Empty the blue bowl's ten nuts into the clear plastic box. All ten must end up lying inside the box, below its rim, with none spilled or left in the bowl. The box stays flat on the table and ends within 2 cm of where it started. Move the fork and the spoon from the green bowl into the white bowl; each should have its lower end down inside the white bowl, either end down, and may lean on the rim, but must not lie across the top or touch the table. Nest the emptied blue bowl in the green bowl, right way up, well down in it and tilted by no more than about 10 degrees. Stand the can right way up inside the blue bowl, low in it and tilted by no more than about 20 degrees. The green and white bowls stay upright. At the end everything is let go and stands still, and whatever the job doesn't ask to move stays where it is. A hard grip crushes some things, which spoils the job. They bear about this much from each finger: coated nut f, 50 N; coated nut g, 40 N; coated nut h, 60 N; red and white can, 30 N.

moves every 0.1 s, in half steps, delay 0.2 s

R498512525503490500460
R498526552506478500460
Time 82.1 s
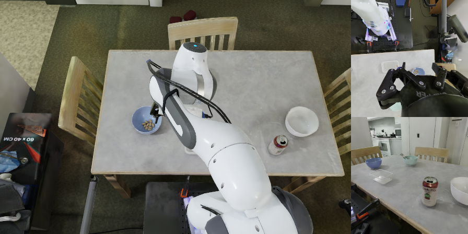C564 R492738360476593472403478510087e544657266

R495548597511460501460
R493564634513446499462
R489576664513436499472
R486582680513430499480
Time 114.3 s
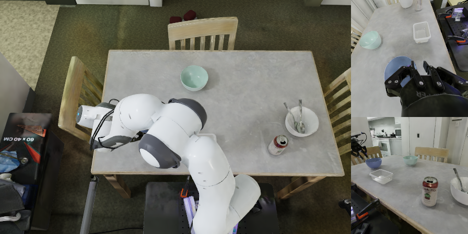C564 R469805385570571513499519402038e500678329

R489496521
R489500515
R491504508
R494506502
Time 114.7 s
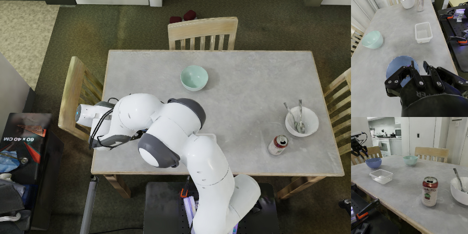C564 R468804388570570514501519402038e499679330

R497504500
hold
hold
R503496500
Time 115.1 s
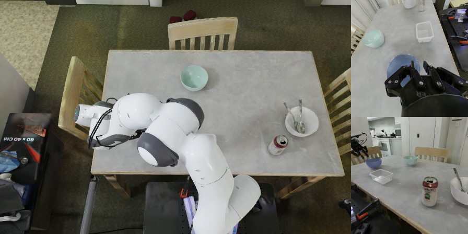C564 R467805388571569515502519402038e498681331

R502496499
R502496499
R502496499
R502496499
R502496499
R502496499
R503518500
R501538502
R501556502
R500572503
R500578503
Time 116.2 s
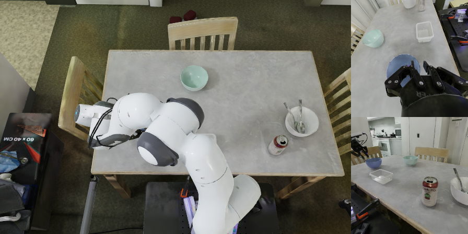C564 R467806388571569514502518402038e498681332

R497576503
R495558507504504505500
R494540508505504506500
R491526511505504506500
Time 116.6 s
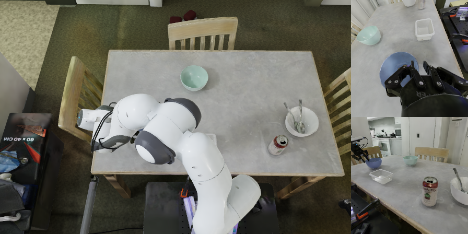C564 R468814387572568514503517401038e496685334

R491520511505502506500
R491518511505502506462
R492518509504502505462
R495518507504502505465
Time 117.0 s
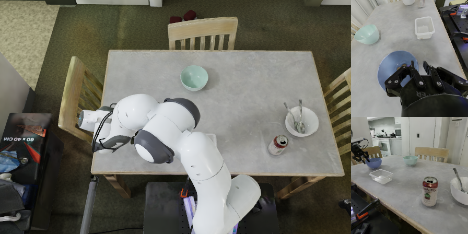C564 R468815387572568514502517402036e495686334

R497514505503502503475
R497508503501500502484
R497502500502500499492
R497500497500500500493
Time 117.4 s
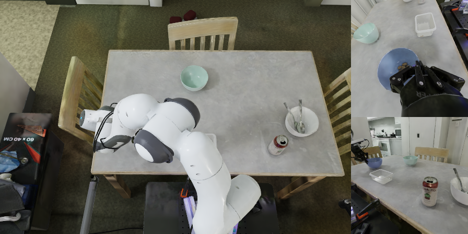C564 R468817388570570514501519402007e495687335

R497500497500500500493
R499500498500500500493
hold
hold
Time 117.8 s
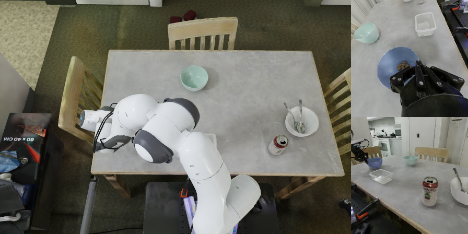C564 R468818388570570514501519402006e495687335

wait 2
R499478498
R500456497
R500438497
R505422496
R508430491
R512444487496500495493
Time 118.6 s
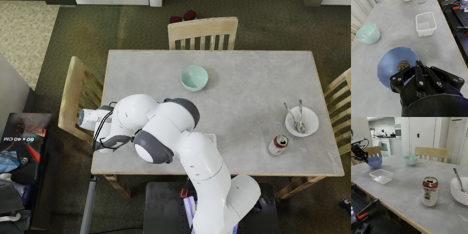C564 R466816390569570515501520402006e495686334

R515460481493500495493
R518472479493500495493
R518476479493500495493
R518476479493500495493
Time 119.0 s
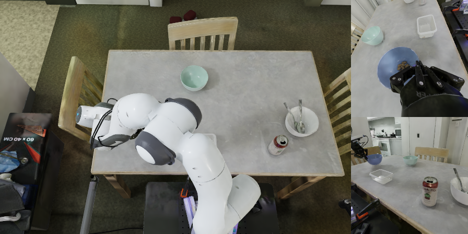C564 R465811391569571516501522402006e497683333

R515478481495500497493
R511482488
R508488493
R504494499
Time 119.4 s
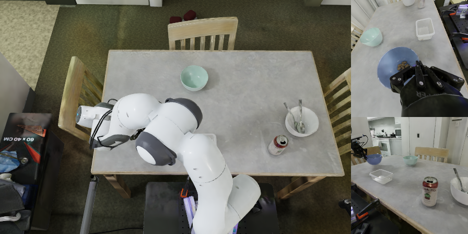C564 R467809389570570514501519402006e497683332

hold
R501504502
R500506503
R497506503
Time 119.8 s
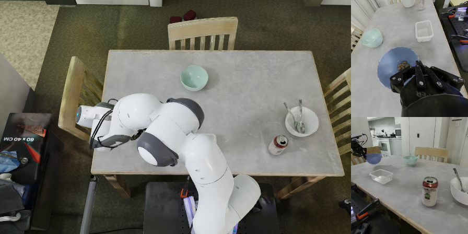C564 R468807388570570514501519402006e498681331

R497506503
R494506502
R494506502
R494506502
R497506503
R497506503
R512496489497510508493
R526488478493522517493
R552472457487540530493
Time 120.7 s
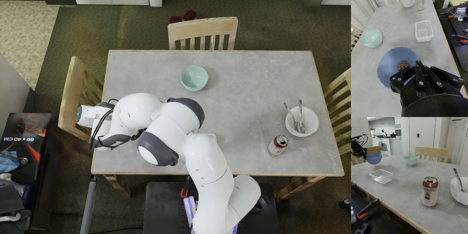C564 R468807388570570513501518402006e499680331

R575454442483552541493
R594438428483560550493
R604428419482564553493
R608426411484564554493
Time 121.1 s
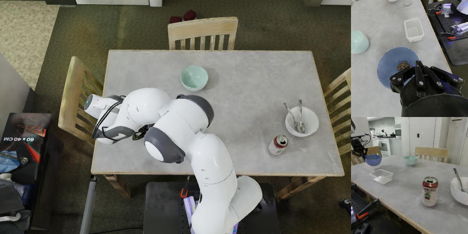C564 R473806382562579493478509403006e506676331

R608428405484566554493
R603434412485558559493
R601440421488552562493
R591450446494534569493
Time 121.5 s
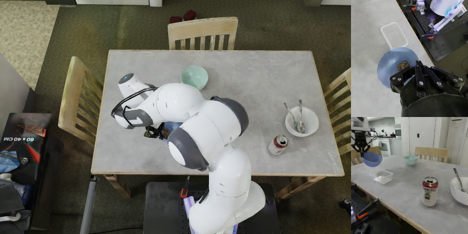C564 R486797371532588465447486416006e523663321

R580460464501520574493
R572470479505510575493
R569476487507506574493
R568486493508502570493
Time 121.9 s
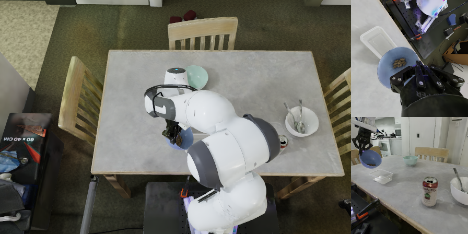C564 R498790364493589455442459430006e535656307

R568490493507502568493
R566494490504500565493
R562496491502500562493
R557504495501500558493
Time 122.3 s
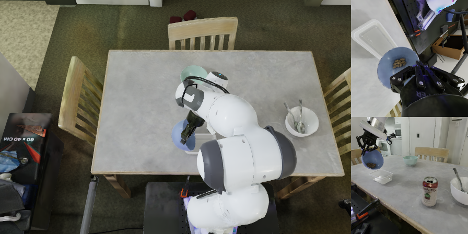C564 R509789364461582457458443429006e542655303

R551510498499500554493
R548512503498500549493
R545512509498500547493
R542508511499498544493
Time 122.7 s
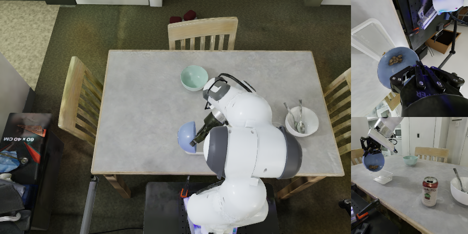C564 R517789362439568459475434429006e545656309

R542506511499498541493
R540504513499498541493
R540502513499500541493
R540502513497500540493
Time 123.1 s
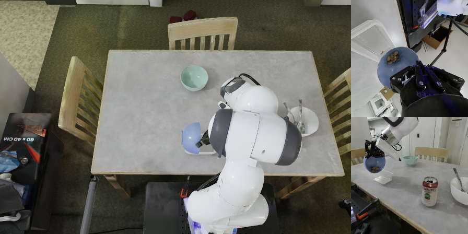C564 R523790361427554458490431429006e549660320

R540504513497500540493
R539504511499500538493
R539506511499500538493
R529504509498500528493
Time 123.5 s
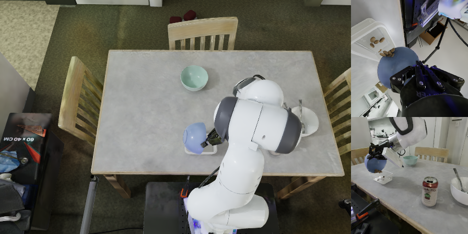C564 R528791362418539458503430429006e553666330

R519502510499500517493
R511498509499500508493
R505492509
R504490507
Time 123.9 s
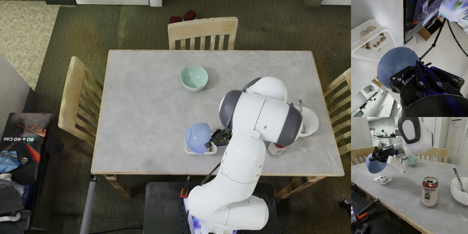C564 R532792362414529458511431429006e557672338

R502490506
R503492503
R503496500
hold
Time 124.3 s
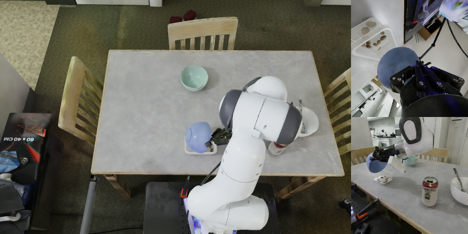C564 R532791363414528458513431429006e557672339

hold
hold
hold
hold
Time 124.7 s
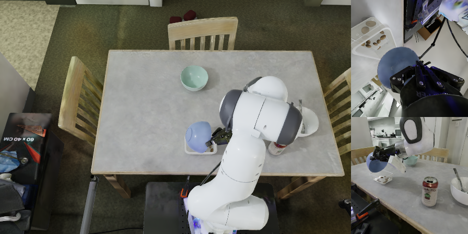C564 R532791363413527458513431429006e558672339

hold
R483492499500500484493
R467482499499500469493
R446468508502500442493
R427452514508498421493
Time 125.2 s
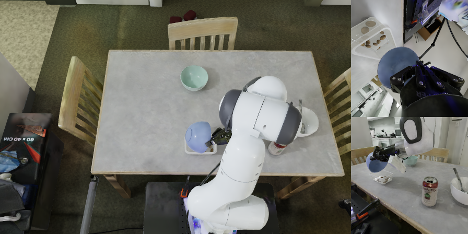C564 R532791363414528457512430429006e556671337

R437450547523490411493
R457456575534480406493
R484474610544472408493
R505492636550468411493
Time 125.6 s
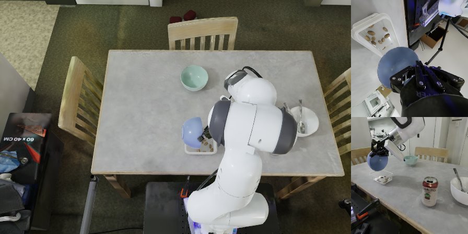C564 R523788369430555455493432427006e548662325

R520506656551466415493
R526512672551464418493
R525514680549462420493
R521514687550462421493
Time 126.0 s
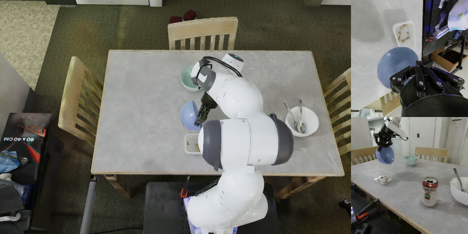C564 R523786387469587462484456411006e542658315

R515516692550462421493
R510516696552460423493
R506514697553460424493
R503512700552460425493
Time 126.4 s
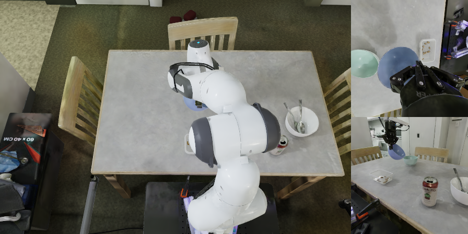C564 R527787411515597483493483402006e536660321

R500516700551460428493
R499520698551458431493
R494552660542468447493
R489582621531476465493
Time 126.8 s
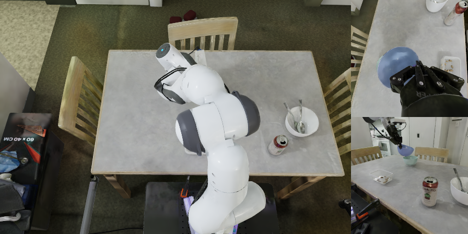C564 R531788436553584511513505401006e527668332

R486594578521486484493
R485592553514492495493
R485574537511494501493
R483556529510496505493
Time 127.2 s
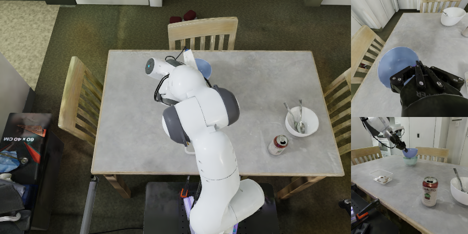C564 R532799450567569527526512404006e518679343

R480540523510496505493
R480534520508496506493
R480530517508494506493
R482530516508494506493
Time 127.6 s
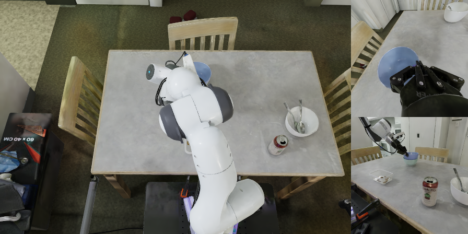C564 R532807452568568528526513404006e515685347

R483524515508496506493
R482518513508496506493
R482516513507496508493
R482516513507496508493
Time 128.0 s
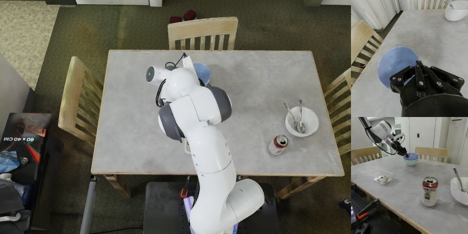C564 R532809452568567529527513405006e515686348

R482516513507496508493
R482516513507496508493
R485512510505496506493
R490510506502498506493
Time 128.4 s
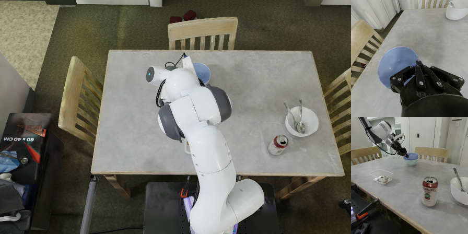C564 R531810452568567530527515405006e515686348

R494504505
hold
hold
hold
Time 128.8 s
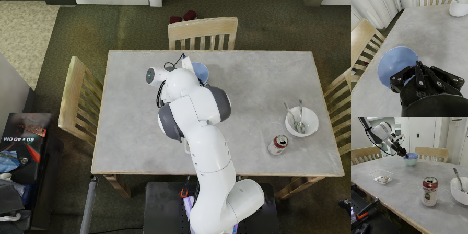C564 R530811454566568532528517406006e515687349

hold
hold
hold
R500500497499500498521
R499500496499500498521
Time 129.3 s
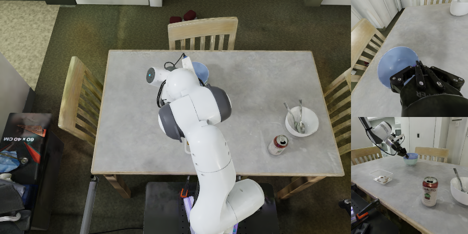C564 R530811454565568532528518406006e515687349

R499500496499500498520
R500498497499500498512
hold
R502496499
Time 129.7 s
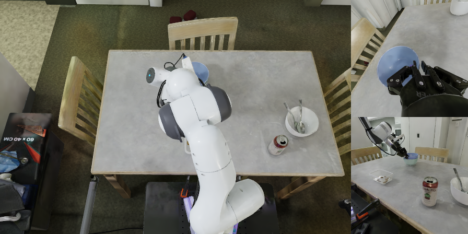C564 R529812454565569532528517406026e515687349

R502496499
R502496499
R502496499
R502496499
R502496499
hold
R502470499
R500440497
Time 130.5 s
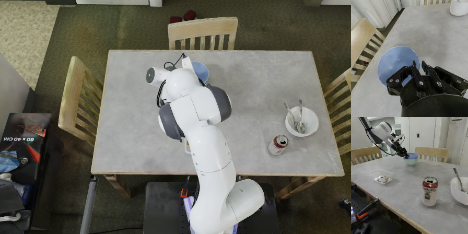C564 R530811454566568532528517406028e515687349

R523408477504514507540
R545382455508526515540
R585402415513548523540
R618434380518566532540
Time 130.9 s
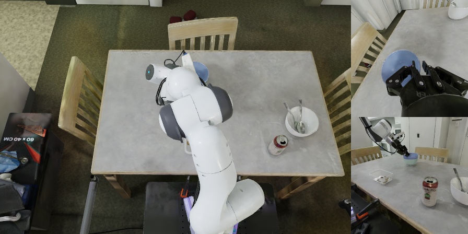C564 R531805455567568531526518405035e517684347

R640466356520578538540
R647486344524584540531
R643492345526586541522
R635494347530586543514
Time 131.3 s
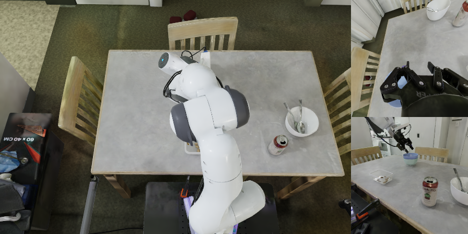C564 R548794443565574516493526404069e525673339

R629492352531586545506
R626490355533586543500
R624490356534586542500
R621490359534586542500
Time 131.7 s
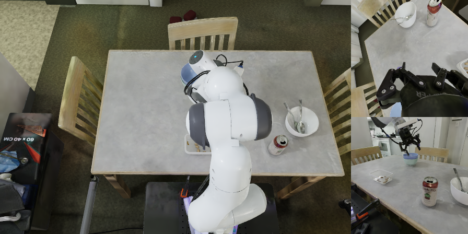C564 R571793424554584498449531420087e537665331

R617490360534586542500
R616490363534588542500
R615490367534588539500
R616490371533586538500
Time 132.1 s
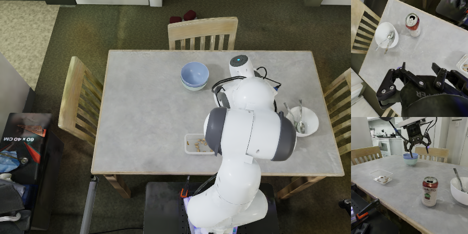C564 R593792404535593489415526454087e547659319

R613492380532582536500
R609496388532578533500
R584510413528564526500
R561522436521548518500
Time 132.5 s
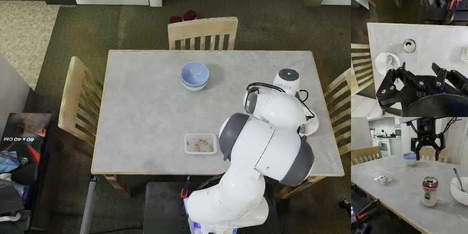C564 R613791385512599491401512498087e554657310

R529522466515530511500
R509518486511516504500
R503514497507508499500
R502512499506504498500
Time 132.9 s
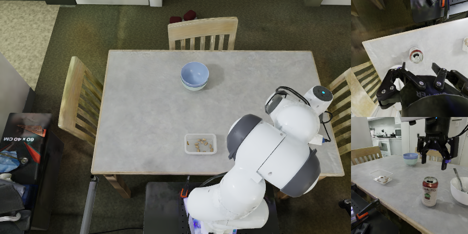C564 R622792375499600498402500522087e557657307

R502510499506504498500
R502510499506504498500
R500508497
R500506497
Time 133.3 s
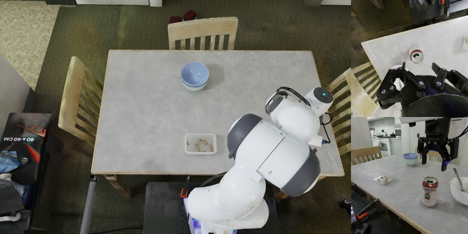C564 R622793376499600499403500524087e557657307

hold
hold
hold
hold
